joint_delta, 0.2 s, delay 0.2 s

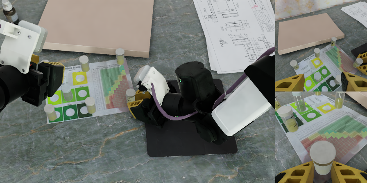R joints 35 114 37 47 -26 -14, 316 3 18, 38 80 -46, 90 -44 -2, 19. L joints -21 51 36 -13 0 0, 287 169 198, 79 -37 -49, -42 -91 0, 43. Camera -112 2 711, 55 -1 -83, 0 -100 1

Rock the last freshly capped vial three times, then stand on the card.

R501500495499496501481 L500500500500500500499
